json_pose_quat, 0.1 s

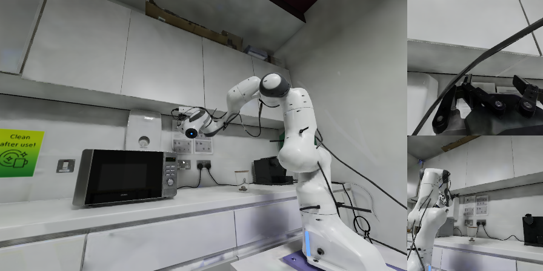R 602 307 572, 73 -16 66, -19 -98 -3, 88. Camera -367 600 134, 89 -38 25, -39 -92 -3
{"arm": {"position": [0.602, 0.307, 0.572], "rotation": [0.083, 0.407, -0.053, 0.908], "gripper": 0.088}}

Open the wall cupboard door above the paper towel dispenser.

{"arm": {"position": [0.598, 0.325, 0.585], "rotation": [0.086, 0.382, -0.035, 0.920]}}
